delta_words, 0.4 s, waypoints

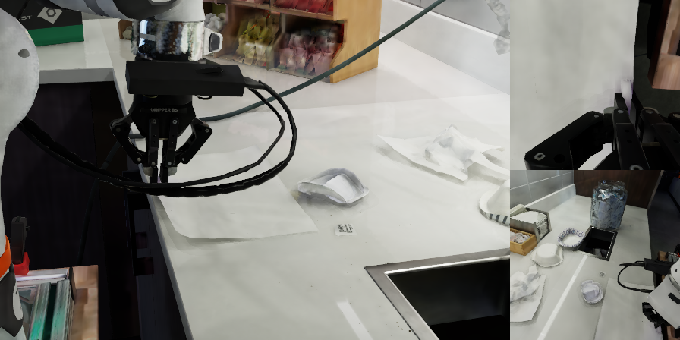R -127 371 852, -10 99 -5, -95 -11 -29, 9. Camera 395, 0 38 92, 100 0 0

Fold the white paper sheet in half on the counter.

R right 7 up 50 away 10 tipnear 6 ccw 1 tipleft 22 close 9
